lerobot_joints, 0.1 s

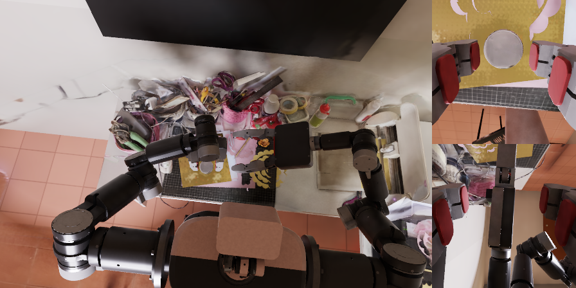R joints -58 88 -122 111 65 -86 -33, 361 9 219, -4 86 -50, -100 -4 0, 106. L joints -136 -113 153 -74 -37 112 -81, 347 115 36, -5 0 -100, 5 -100 0, 75. Camera 6 58 1296, 33 2 -94, 11 -99 1
{"right_j1.pos": -58.4, "right_j2.pos": 88.0, "right_j3.pos": -121.8, "right_j4.pos": 110.7, "right_j5.pos": 64.8, "right_j6.pos": -86.4, "right_j7.pos": -33.1, "right_grip.pos": 100, "left_j1.pos": -135.5, "left_j2.pos": -113.0, "left_j3.pos": 153.3, "left_j4.pos": -74.3, "left_j5.pos": -36.5, "left_j6.pos": 111.9, "left_j7.pos": -81.2, "left_grip.pos": 71}

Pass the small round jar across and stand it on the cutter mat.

{"right_j1.pos": -58.4, "right_j2.pos": 88.0, "right_j3.pos": -121.8, "right_j4.pos": 110.7, "right_j5.pos": 64.8, "right_j6.pos": -86.4, "right_j7.pos": -33.1, "right_grip.pos": 100, "left_j1.pos": -134.3, "left_j2.pos": -112.6, "left_j3.pos": 154.1, "left_j4.pos": -73.8, "left_j5.pos": -35.7, "left_j6.pos": 110.5, "left_j7.pos": -80.8, "left_grip.pos": 73}
